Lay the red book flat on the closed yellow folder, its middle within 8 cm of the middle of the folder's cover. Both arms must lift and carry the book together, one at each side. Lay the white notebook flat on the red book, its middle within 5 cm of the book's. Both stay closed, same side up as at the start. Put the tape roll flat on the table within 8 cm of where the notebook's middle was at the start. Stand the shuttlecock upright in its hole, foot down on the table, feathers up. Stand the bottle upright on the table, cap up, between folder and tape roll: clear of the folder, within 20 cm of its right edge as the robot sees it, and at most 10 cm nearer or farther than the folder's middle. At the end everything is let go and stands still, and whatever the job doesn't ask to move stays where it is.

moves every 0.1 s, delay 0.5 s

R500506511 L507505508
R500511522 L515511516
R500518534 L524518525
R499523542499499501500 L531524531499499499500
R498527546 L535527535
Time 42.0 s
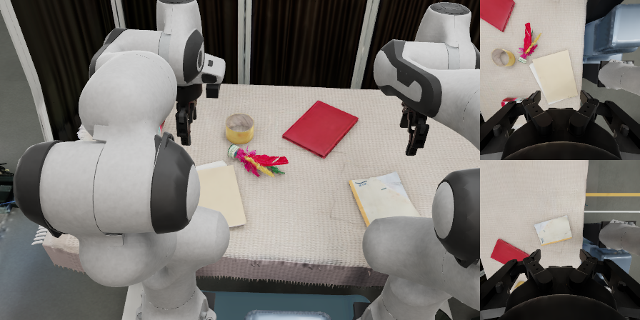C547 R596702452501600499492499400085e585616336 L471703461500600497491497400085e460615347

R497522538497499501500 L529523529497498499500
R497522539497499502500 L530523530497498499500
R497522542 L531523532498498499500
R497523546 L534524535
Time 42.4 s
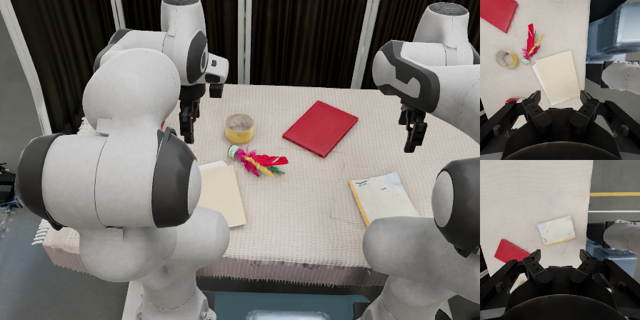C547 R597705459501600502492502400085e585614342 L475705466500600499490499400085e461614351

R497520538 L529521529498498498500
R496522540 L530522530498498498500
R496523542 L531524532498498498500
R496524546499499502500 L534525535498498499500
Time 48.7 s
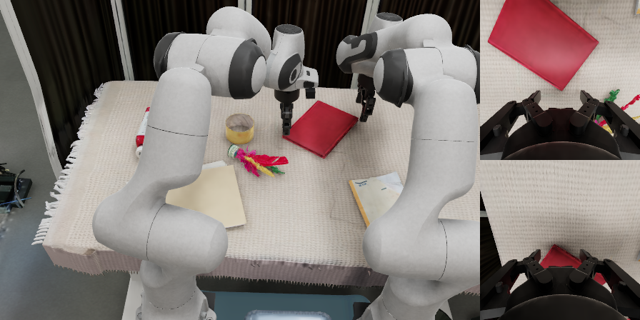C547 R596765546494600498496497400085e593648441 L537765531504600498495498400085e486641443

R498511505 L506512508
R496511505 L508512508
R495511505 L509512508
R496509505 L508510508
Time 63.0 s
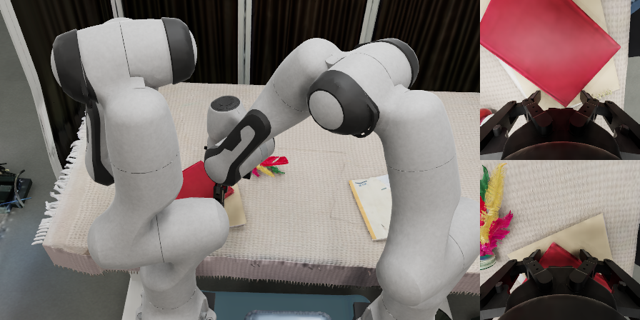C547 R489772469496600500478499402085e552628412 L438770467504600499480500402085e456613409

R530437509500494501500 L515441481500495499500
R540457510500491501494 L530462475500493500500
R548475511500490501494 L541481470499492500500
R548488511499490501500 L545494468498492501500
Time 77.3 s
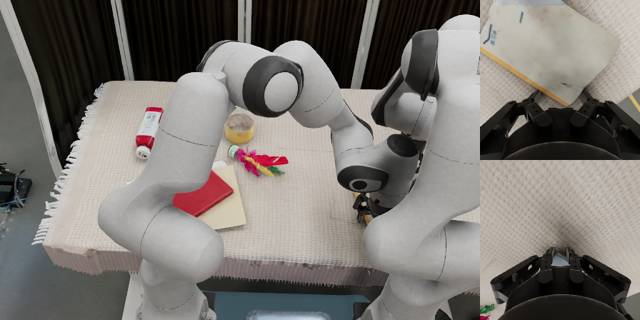C547 R615771488490599492570501428030e596623418 L591775441502600503570501429085e503635427

R496489489495500500500 L499477506
R496498487494501500500 L499489504
R496502487494501500500 L499493504
R496501488494501500500 L500492505
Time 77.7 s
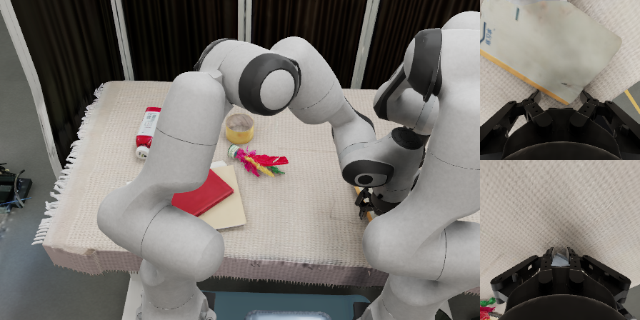C547 R615764489489599493570503429030e596621414 L592768441501600501571500429085e502634426

R497501490495501500500 L501491506
R497500490495501500500 L502491507
R497500491495501500500 L502490507
R497500491495501500500 L502490507
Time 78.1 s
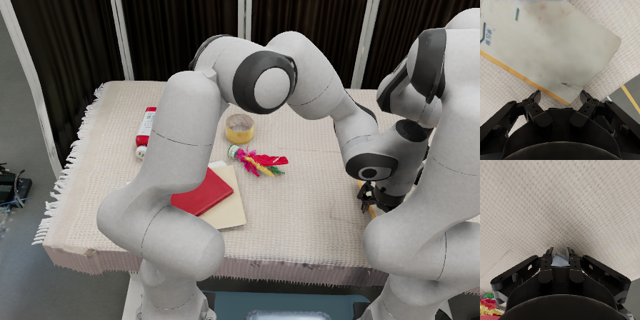C547 R615761489488599493570503429030e596618411 L592766441501600502570501429085e501631424

R497500491495501500500 L502490507
R497500491495501500500 L502490507
R497500491495501500500 L502490507
R497500491495501500500 L502490507
R497500491495501500500 L502490507
R497500491495501500500 L502490507
R497500491495501500500 L502490507
R497500491495501500500 L502490507
R492493490495502500500 L494479508501502498500
R487487490495504500500 L486468509501504498500
R475474489495507500500 L470453511501507498500
R466462488495510500500 L456440512502510498500
R460463487495511500500 L448442514503511498500
R458468484495511500500 L444450514504511498500
R460476482495510500500 L445461512505511498500
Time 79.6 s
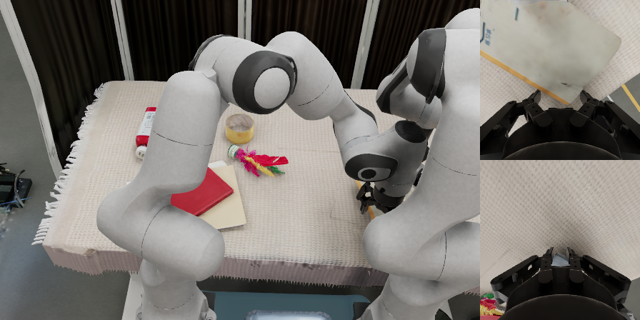C547 R614760489488599493569503427030e595617409 L590764441501600500569500427085e497628423

R460486481495510500500 L446473511505511498500
R460492482495511500500 L447482511505511498500
R459495484495511500500 L447488511505511497500
R467496488496509500500 L460491509505509497500
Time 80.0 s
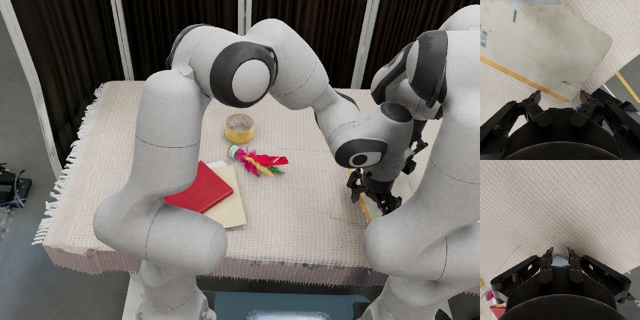C547 R606751489488599495562504422030e593615404 L580753443502600498563497422085e490621417

R469495494498509500500 L455495506505508499500
R473493500500511500500 L448499501504508501500
R472493503501512499500 L441502500503509501500
R479493506501510499500 L448502500503506502500
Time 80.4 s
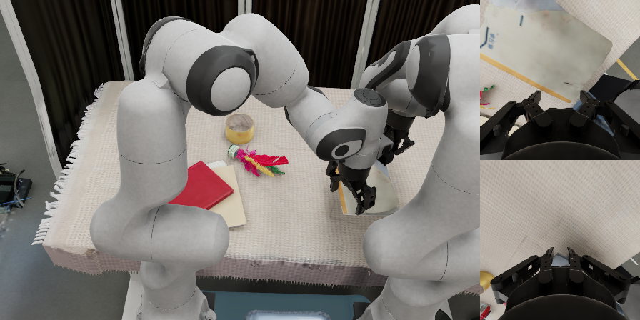C547 R596749485487599493554502416030e590612398 L566748446502600498553497416085e482614405

R476493507502510499500 L445502502504506502500
R474494508502511499500 L443502504504507502500
R470494508503513499500 L438502505504509501500
R476494508503510499500 L448502503504506501500
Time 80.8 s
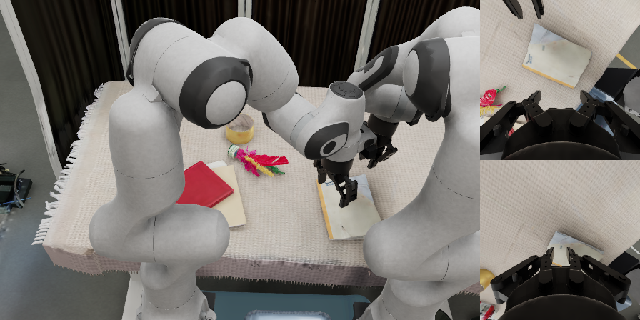C547 R585749480485598491548499412030e588612396 L557746449505600498545496411085e480611396

R475494508503510499500 L448502502504506501500
R473494507503511499500 L447501501503507501500
R469494507503513499500 L442502501503508501500
R475494508503510500500 L452501499503506501500
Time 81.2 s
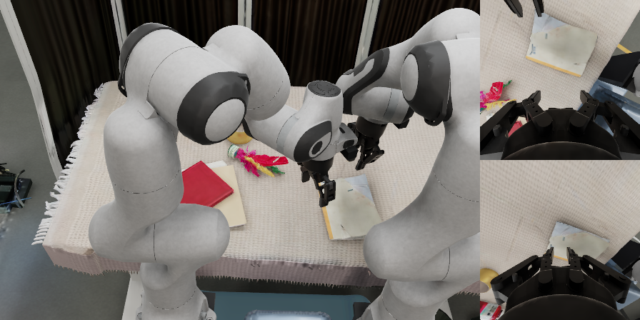C547 R577749479485598491540498408030e587611394 L545746451505600498537497407085e479610388

R473494508503511500500 L451501499502506501500
R471494507503512500500 L450501499502507501500
R467494507502513499500 L444502500502508501500
R474494508502510499500 L454502497502506501500
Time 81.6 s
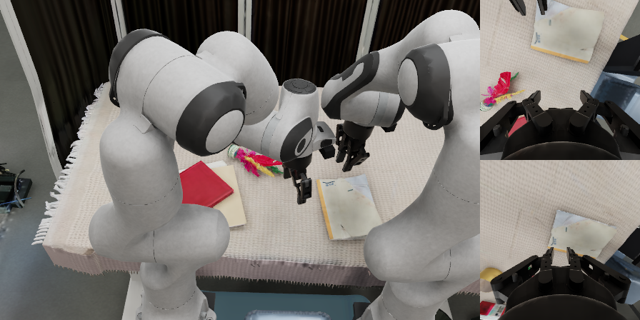C547 R568749478485599493532498405030e585611393 L532747454505600499528498404085e477609383

R471494508503510500500 L453502497502506501500
R469494508503511500500 L451501498502507501500
R464494506503513500500 L445501499502508500500
R472494507502510500500 L455501498501505501500
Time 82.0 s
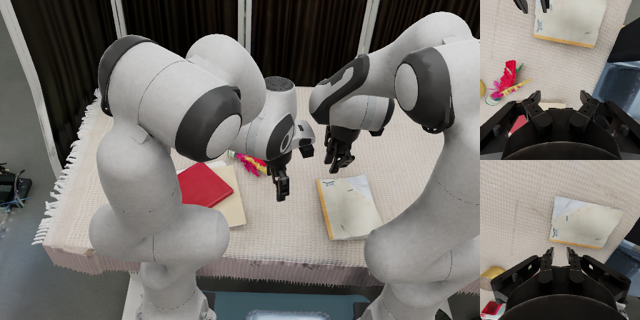C547 R560749476484599494523498403030e583611392 L521747456504600499520498402085e475609380

R469494507502510500500 L453502498501506501500
R467494507503511500500 L451502498501507501500
R462494507503513500500 L445502499501509501500
R457495506503513500500 L440503500501509502500
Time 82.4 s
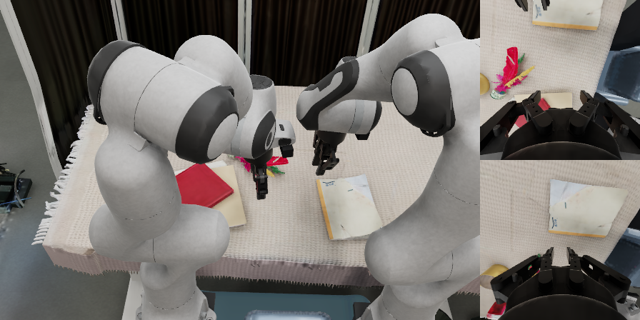C547 R551749474485599496515498401030e582611392 L509747458504600499511499401085e473608378

R455496505502513500500 L439503500501510502500
R456497506502513500500 L441503500501510502500
R456500508502513500500 L443505499501510501500
R454503509502513500500 L444507499501510501500
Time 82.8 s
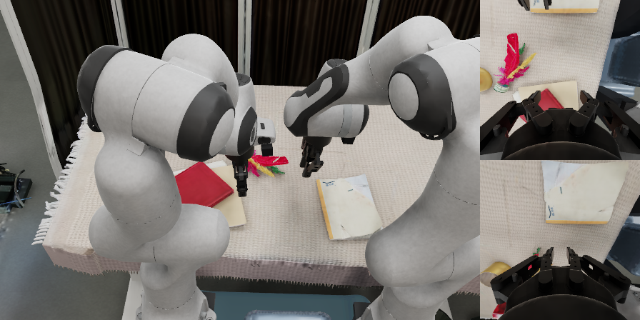C547 R541749473485599497506498400030e580611391 L498747461505600499503499400085e471608377

R456505511502512500500 L449509498500509501500
R454509512502512500500 L451515499500510501500
R452512513501513500500 L452520500500510501500
R455512514501512501500 L458521500500509501500
